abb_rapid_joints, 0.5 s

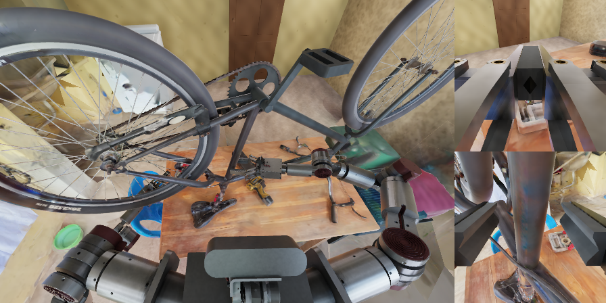R joints -20 42 28 -110 88 24 6, 388 7 380, 23 95 -21, 94 -27 -19, 58. L joints 104 76 -82 -103 17 4 -31, 493 373 153, 90 -41 -15, -41 -91 0, 0. Camera -60 46 1019, 64 -1 -77, -1 -100 1
T_ROB_R: MoveAbsJ [-19.5,42.1,27.6,-110.4,87.8,24.0,6.3], vmax, fine, tool0;
T_ROB_R: g_MoveTo 58.1;
T_ROB_L: MoveAbsJ [104.4,76.5,-81.7,-103.2,16.6,3.7,-31.3], vmax, fine, tool0;
T_ROB_L: g_MoveTo 0.0;

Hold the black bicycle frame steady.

T_ROB_R: MoveAbsJ [-19.2,42.3,27.7,-110.3,87.6,24.2,6.8], vmax, fine, tool0;
T_ROB_R: g_MoveTo 54.1;
